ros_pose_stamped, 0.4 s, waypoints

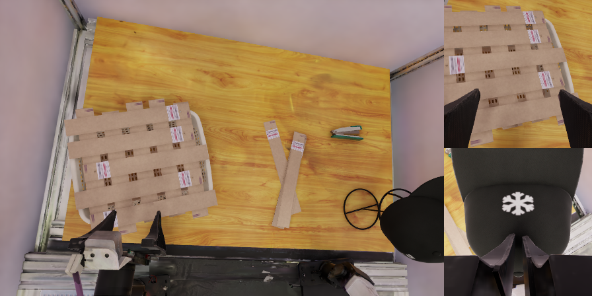R 169 -427 358, 50 -40 -77, -63 -78 0, 7. L 238 272 280, 93 -11 -35, -3 -98 22, 85. Camera 302 198 827, 13 -19 -97, -2 -98 19
right_pose: {position: {x: 0.1691, y: -0.4272, z: 0.3584}, orientation: {x: 0.886, y: -0.313, z: 0.322, w: 0.115}}
right_gripper: {position: 0.0069}
left_pose: {position: {x: 0.2376, y: 0.2716, z: 0.2804}, orientation: {x: 0.819, y: 0.049, z: 0.563, w: 0.099}}
left_gripper: {position: 0.0852}

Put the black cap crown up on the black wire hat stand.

right_pose: {position: {x: 0.1746, y: -0.4367, z: 0.3409}, orientation: {x: 0.899, y: -0.328, z: 0.272, w: 0.098}}
right_gripper: {position: 0.0000}
left_pose: {position: {x: 0.2376, y: 0.2716, z: 0.2807}, orientation: {x: 0.818, y: 0.049, z: 0.564, w: 0.099}}
